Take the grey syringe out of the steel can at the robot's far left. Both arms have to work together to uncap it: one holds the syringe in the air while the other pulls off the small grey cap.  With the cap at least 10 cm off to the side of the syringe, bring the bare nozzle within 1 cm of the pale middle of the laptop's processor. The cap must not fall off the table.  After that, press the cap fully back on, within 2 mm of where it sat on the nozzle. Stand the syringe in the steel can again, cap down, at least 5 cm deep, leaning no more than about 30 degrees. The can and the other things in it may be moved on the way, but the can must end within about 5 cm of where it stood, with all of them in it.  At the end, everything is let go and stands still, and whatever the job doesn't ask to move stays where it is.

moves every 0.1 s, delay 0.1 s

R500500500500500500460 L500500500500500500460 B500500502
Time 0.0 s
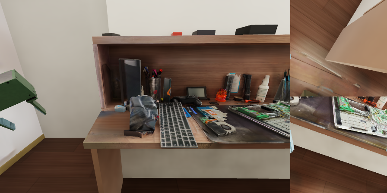C519 R615535290496536593594470515086e684555208 L400550340501583556580466548086e332538295 E500519

R501501501500500500460 L499500500500500500460
R501501501500500500460 L499500500500500500460
R500501501500500500470 L499500500500499501474
R500501501499500501483 L499500500500499501486
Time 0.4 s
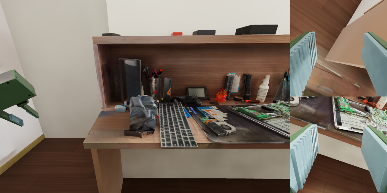C519 R615535290496536593594470515028e684555208 L400551340502583556581466548031e332538295 E500519

R500501501499500501494 L499500500500500500495
hold
hold
hold
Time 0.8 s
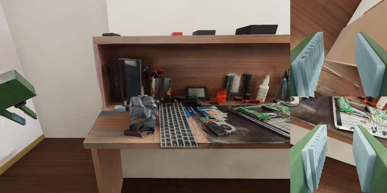C519 R615535290496536593594471516024e684555208 L400551340502583556581466548027e332538295 E500519

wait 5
R501499500e500499500
R503494500501502500500e499495498
R505488501501504500500e496487494
R508482502501506500500e494480491
R510476503501507500500e492474489
R509470504502508500500e490467489
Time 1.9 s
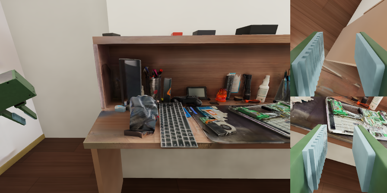C519 R617529291501535594595471509024e682549205 L400551340502583556581466548027e332538295 E500519

R508465506502509499500e487459492
R505460510502509498500e484452495
R501456515502509498500e481446500
R495453519502509497500e479441508
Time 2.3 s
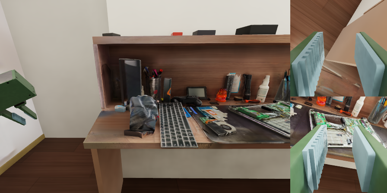C519 R620510295516531594595470494023e675528204 L400551340502583556581466548027e332538295 E500519

R488452525502507496500e476438517
R479453533502505496500e473438526
R470455540502503496500e470438536
R461459546502501496500e467441547
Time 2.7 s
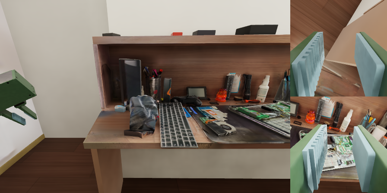C519 R613492305524526593593466485023e666506211 L400551340502583556581466548027e332538295 E500519

R453466553502499497500e465445557
R445474559500497498500e462452566
R438483562499496499500e459460574
R432494564498494501500e458470580
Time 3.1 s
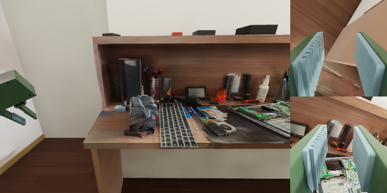C519 R591478327523523595592464487023e650485235 L400551340502583556581466548027e332538295 E500519

R429504564497493503500e458482583
R428513562496492505500e458493584
R429522559495492506500e459504582
R432529555494493508500e459513578
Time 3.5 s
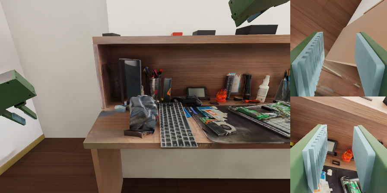C519 R561479352511527596595469498023e632478268 L400551340502583556581466548027e332538295 E500519

R435534550493493509500e460520573
R440537544492494509500e463526566
R446539538491495510500e465530559
R453539532491496510500e469532550
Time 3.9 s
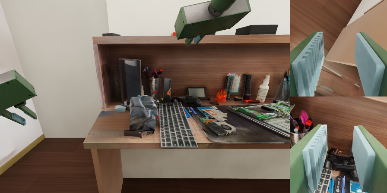C519 R534492372498538593598483509023e615486297 L400551340502583556581466548027e332538295 E500519

R460536527492497509500e472531542
R467532521493498507500e476528533
R474527516494499506500e480524525
R482520511496500504500e486518517
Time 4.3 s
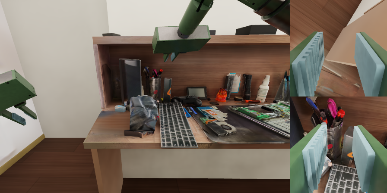C519 R516507382488548587599498514023e604498313 L400551340502583556581466548027e332538295 E500519

R490512506498500502500e492510510
R496505502e498504503
hold
hold
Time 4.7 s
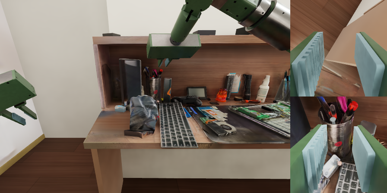C519 R514510384488549586599500514023e599504318 L400551340502583556581466548027e332538295 E500519

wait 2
R495507517e493506506
R484525551499501499500e477521517
R478543574499502497500e464532524
R483541559500502497500e470528519
R492521525e487513508
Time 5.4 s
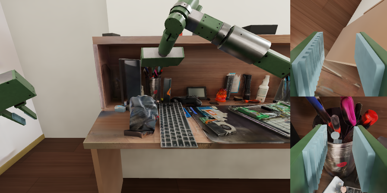C519 R507524408491550586599498512023e591510323 L400551340502583556580466548027e332538295 E500519

R497505504
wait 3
R501502502
R501504504
R500504504
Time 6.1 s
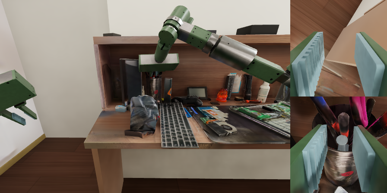C519 R506525409491550586599497512023e589513325 L400551340502583556581466548027e332538295 E500519

R500503503
R500503503
R500503503
R501503503
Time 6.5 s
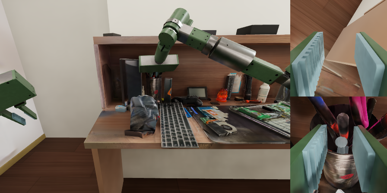C519 R506526410491550586599498512023e589514325 L400551340502583556581466548027e332538295 E500519

R501502503
R500502503
R500502502
R500502502
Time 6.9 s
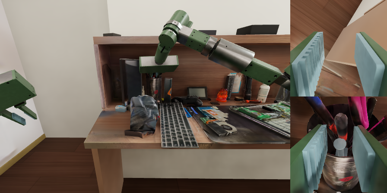C519 R506527412491550586599498512023e589514325 L400551340502583556581466548027e332538295 E500519

R500502502
R500502502
R500502502
R500502503
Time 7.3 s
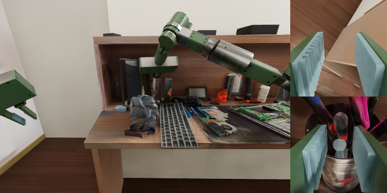C519 R506527412491550586599498512023e589515326 L400551340502583556581466548027e332538295 E500519

R500502503
R500502502
R500501502
R500501503
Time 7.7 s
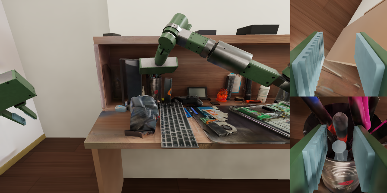C519 R506528413491550586599498512023e589515326 L400551340502583556581466548027e332538295 E500519

hold
hold
hold
hold
R500500499500500500477
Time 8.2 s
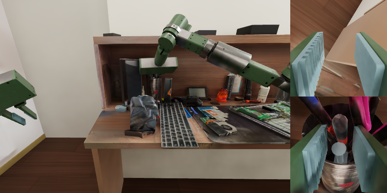C519 R506528414491550586599498512023e588515326 L400551340502583556581466548027e332538295 E500519

R500500500500500500477
R500500500500500500488
R500500500500500500488
R500501500500500500488
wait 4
R500494500
R500488500
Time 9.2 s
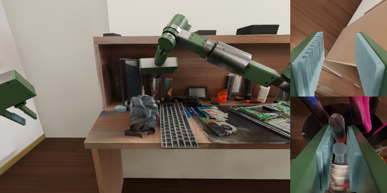C519 R506528414491550586599497512012e588515326 L400551340502583556581466548027e332538295 E500519

R500486501
R500489500
R499489499502500500490
R500487498
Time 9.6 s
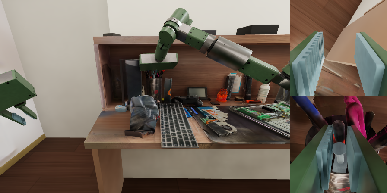C519 R506523414491549587599497512012e587513325 L400551340502583556581466548027e332538295 E500519

R500486497503500500490
R500485498504500500490
R500489499
R500491496505500501490
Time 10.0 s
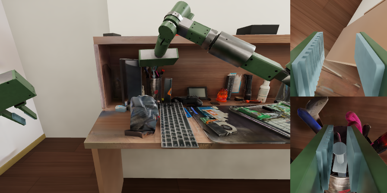C519 R506518413491546589599496512012e588511324 L400551340502583556581466548027e332538295 E500519

R501489492509500501490
R501488492511500501490
R502490494509500501490
R501491493507500500490
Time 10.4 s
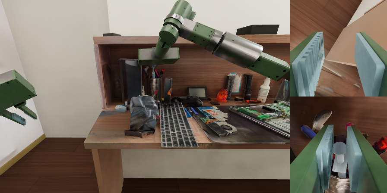C519 R505514410490535593599497512012e590510323 L400551340502583556581466548027e332538295 E500519

R501490492508500500490
R501489491508500500490
R502489491508500500490
R501488491506500501490
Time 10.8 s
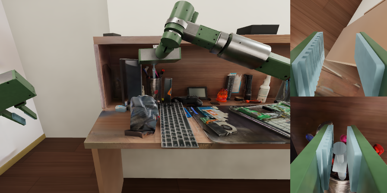C519 R506509407490524597599497511012e593509322 L400551340502583556581466548027e332538295 E500519

R501488492504500501490
R501488492504500500490
R501488492504500500490
R501489493503500500490
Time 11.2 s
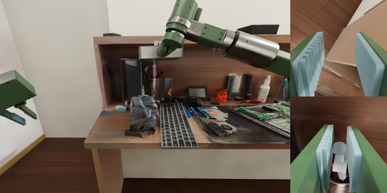C519 R506504403489516598599497511012e595506320 L400551340502583556581466548027e332538295 E500519

R501490491503500500490
R501490490504500501490
R501490490504500501490
R501490490503500500490
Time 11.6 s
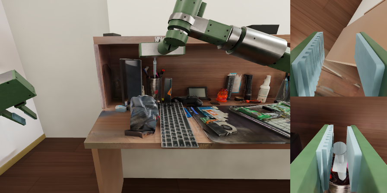C519 R507500399489511599599497511012e596504319 L400551340502583556581466548027e332538295 E500519

R501490490503500500490
R501491490
R501491490
R501490489
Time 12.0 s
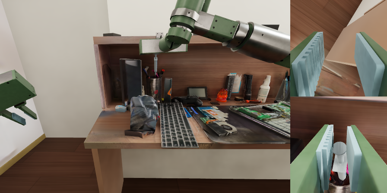C519 R507496395490508599599497511012e597503318 L400551340502583556581466548027e332538295 E500519

R501492491
R500496496
hold
hold
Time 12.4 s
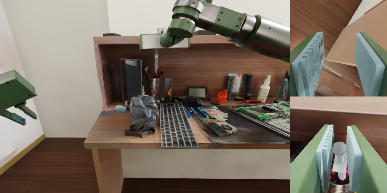C519 R508494393490508599599497511012e599500315 L400551340502583556581466548027e332538295 E500519

hold
R509497501498502500490e503498498
R534488502494506500490e514493492
R564478499488509500490e529487484
R584471490482509501490e541484476
R591468476479506503490e547483470
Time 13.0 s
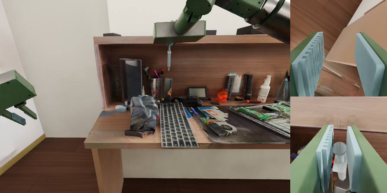C519 R526488393499522598600496502012e606497311 L400551340502583556581466548027e332538295 E500519

R587467463479501505490e550485466
R577469453481495506490e548489465
R562472449484491506490e543493467
R545477455489490505490e532496473
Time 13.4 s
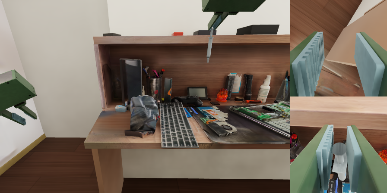C519 R561475378495550586600501505012e625492299 L400551340502583556581466548027e332538295 E500519

R526485471494493504490e520498483
R510494489498498502490e507500493
R502499498
hold
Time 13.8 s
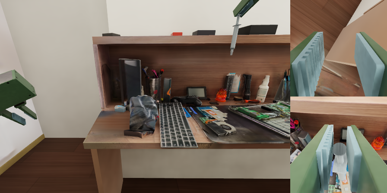C519 R571469368486556582599506512012e633491292 L400551340502583556581466548027e332538295 E500519

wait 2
L505497504501501500500e503498503
L520490515503503499500e512493510
L540481528506505497500e524486519
L560471540510508497500e536480526
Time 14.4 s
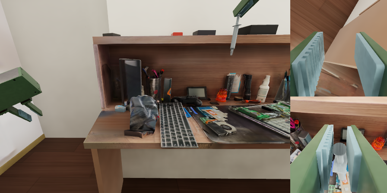C519 R571469368486556582599506512012e633491293 L406548345504581559581463545027e336535298 E500519

L578464548513510497500e548475531
L594459551516512497500e560473533
L609455549519513499500e571472532
L621454544521515501500e581471527
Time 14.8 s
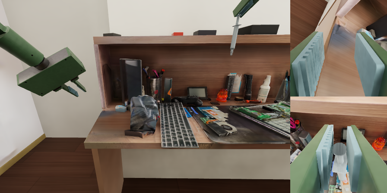C519 R571469368486556582599506512012e633491292 L440531366517566573585452523027e357526311 E500519

L630454534524516503500e587474521
L635457521526517505500e592479513
L638462506527518507500e593484505
L636469491528518509500e591489497
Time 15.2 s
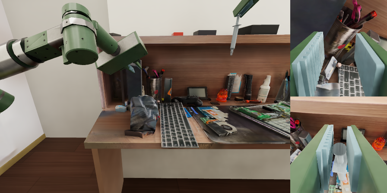C519 R571469368487556582599506512012e633491292 L502510381536535587588458480027e397516319 E500519

L630477476528518510500e585494491
L618485465526518510500e576499486
L602492460524516510500e565502484
L583499461520513508500e553504484
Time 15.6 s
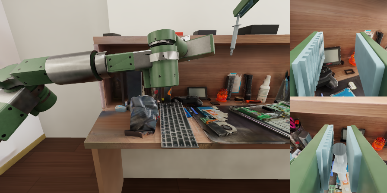C519 R571469368487556582599506512012e633491292 L547502372553511584584482450027e426513317 E500519

L561502466515510506500e539504487
L535502479508506504500e522503492
L512501492503502502500e509501496
L502500499
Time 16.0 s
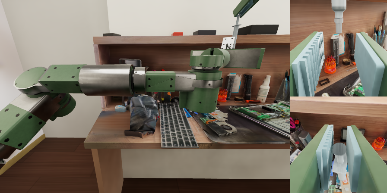C519 R571469368487556582599506512012e633491292 L569503361563501578578499437027e441515313 E500519

hold
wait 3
L501500501
L503500503
L503500504
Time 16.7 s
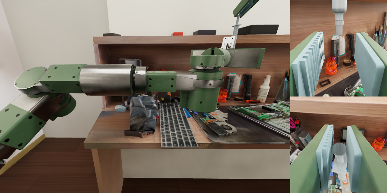C519 R571469368487556582599506512012e633491292 L569502362562500578578499438027e441514313 E500519

L503501503
L503501503e501492495
L503500503e501490493
L502499501
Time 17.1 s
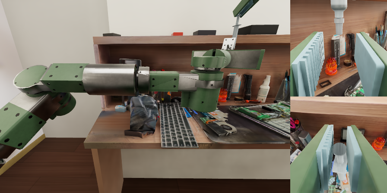C519 R571469368487556582599506512012e633491292 L570503363562501578578500438027e442514312 E500519

L501500501
L502500502
L502500502
L502500502e501494495
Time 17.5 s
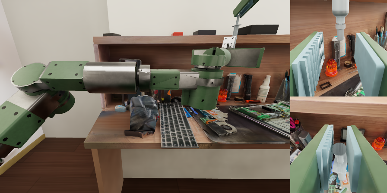C519 R571469368487556582599506512012e633491292 L571502364562500578578500438027e442512311 E500519

L502501502e501493495
L502500501
L502500502
L502500502
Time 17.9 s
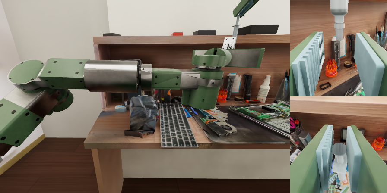C519 R571469368487556582599506512012e633491292 L571502365562500578578500438027e443511310 E500519

L502500502
L502500501e501494495
L502501501e501493495
L501499501
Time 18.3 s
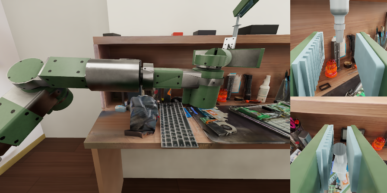C519 R571469368487556582599506512012e633491292 L572502366562500578578500438027e443510309 E500519

hold
hold
hold
hold
L500501500499500499474
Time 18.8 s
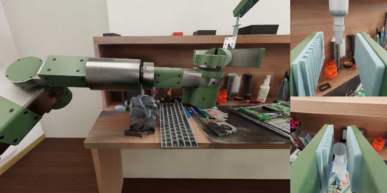C519 R571469368487556582599506512012e633491292 L572502366562500578578500438027e443509308 E500519

L500501500499500499474
L500500500500500500489
L500500500500500500495
L500500500500500500495
